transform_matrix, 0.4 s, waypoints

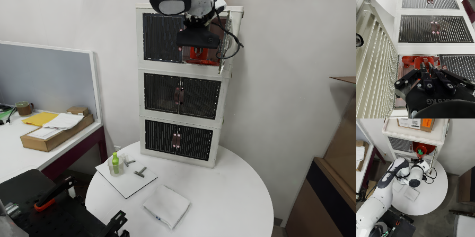R 737 -38 651, 75 25 -61, -30 95 1, 13. Camera 18 -353 685, 80 43 -41, 50 -86 6
matrix: -0.588 -0.301 0.751 0.737 -0.175 0.954 0.245 -0.038 -0.790 0.013 -0.613 0.651; gripper: 0.013

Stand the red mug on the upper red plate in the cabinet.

matrix: -0.593 -0.277 0.756 0.829 -0.168 0.961 0.220 -0.016 -0.788 0.003 -0.616 0.632; gripper: 0.000
